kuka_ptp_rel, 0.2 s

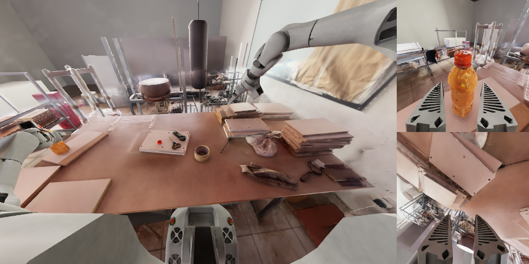R joints 50 -38 -125 -78 -86 46 -3, 628 -214 259, 61 11 -78, -56 76 -33, 74. L joints 65 52 -25 -67 -54 34 24, 375 903 118, 52 72 -47, 81 -58 0, 114. Base. Camera -107 25 566, 78 0 -63, 0 -100 0

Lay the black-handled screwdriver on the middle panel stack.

R: GRIP(75.1)
L: PTP_REL {A1 -0.07, A2 -0.01, A3 0.00, A4 0.25, A5 0.24, A6 -0.18, A7 0.04}
L: GRIP(115.4)
